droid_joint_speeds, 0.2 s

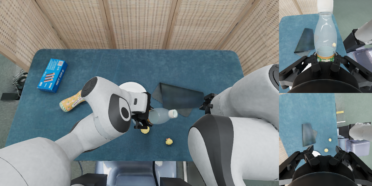R joints -1 -41 2 -153 2 113 52, 333 -242 323, 1 1 -100, -99 12 -1, 84. L joints -14 -3 -19 -146 -63 142 69, 369 -73 190, -7 -59 -81, -100 9 1, 54. Camera 228 -27 844, 36 1 -93, 4 -100 1

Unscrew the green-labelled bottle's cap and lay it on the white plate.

[-0.07, 0.28, 0.28, 0.17, 0.14, 0.12, 0.80, 0.13, 0.05, 0.45, 0.10, 0.24, -0.73, -0.40, 0.90, 0.83]
